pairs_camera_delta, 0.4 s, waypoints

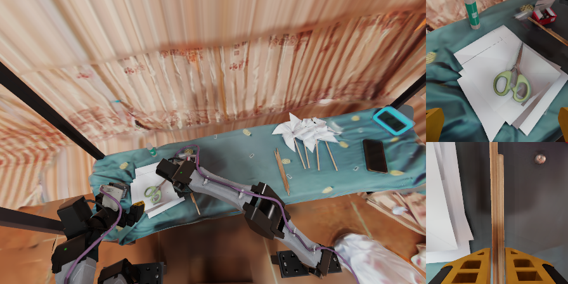R -101 183 805, -7 33 94, 92 -36 19, 7. L -295 198 685, 25 -28 93, 95 28 -17, 92. Camera 835, -1 -50 -87

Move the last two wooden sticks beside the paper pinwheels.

R: position x=+5 y=-10 z=-33 rotation rx=+0.6 ry=-0.3 rz=+0.8 grip=-7 | L: position x=+0 y=+0 z=+0 grip=+1
